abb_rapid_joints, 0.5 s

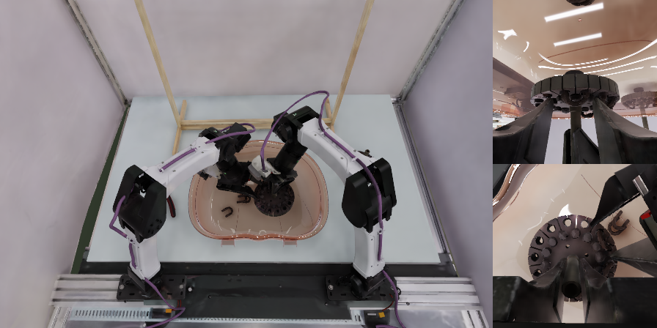R joints 31 114 103 -89 -41 -102, 252 -53 162, -45 50 -74, 76 64 -3, 15. L joints -37 110 89 -63 17 -111, 270 3 128, -8 -30 -95, 96 -29 1, 43. Camera -160 -7 976, 52 3 -85, 1 -100 -4
T_ROB_R: MoveAbsJ [30.7,113.8,102.7,-89.1,-41.3,-102.3], vmax, fine, tool0;
T_ROB_R: g_MoveTo 15.0;
T_ROB_L: MoveAbsJ [-37.2,110.3,89.1,-62.6,17.4,-110.9], vmax, fine, tool0;
T_ROB_L: g_MoveTo 43.0;

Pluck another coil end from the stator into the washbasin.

T_ROB_R: MoveAbsJ [30.6,113.9,102.7,-89.1,-41.1,-102.2], vmax, fine, tool0;
T_ROB_R: g_MoveTo 0.0;
T_ROB_L: MoveAbsJ [-37.5,112.3,89.4,-62.4,16.9,-111.1], vmax, fine, tool0;
T_ROB_L: g_MoveTo 42.9;
